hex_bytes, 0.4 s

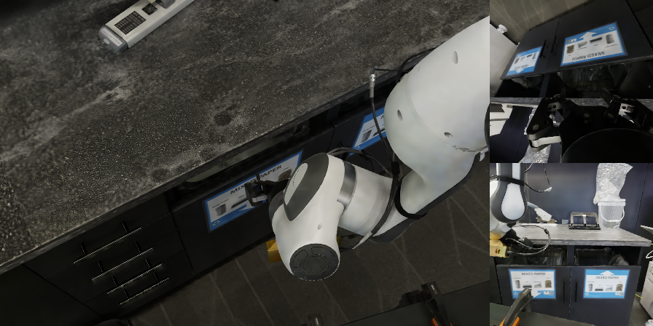R 72 898 437, -7 68 73, -99 7 -16, 89. Camera 865, 0 89 46, 100 0 0

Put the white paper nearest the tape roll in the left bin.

7FE7FC801800800800000
